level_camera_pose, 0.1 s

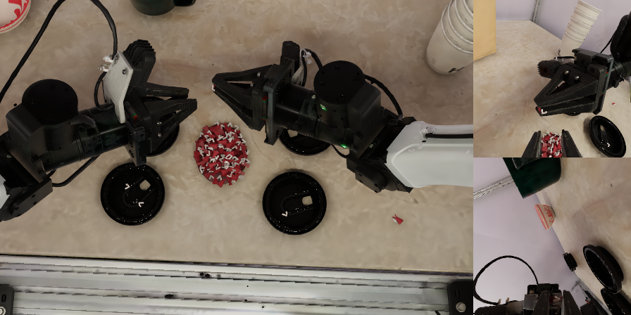R -7 759 291, -88 26 40, 6 89 -45, 13. L -58 736 259, 87 27 41, 49 -36 -79, 20. Camera 860, 1 97 24, 100 -1 0
R498690323412526540506589455013 L486684315587527541549464421020

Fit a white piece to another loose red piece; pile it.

R498690319418545536520581445010 L477690308576554537558471424020
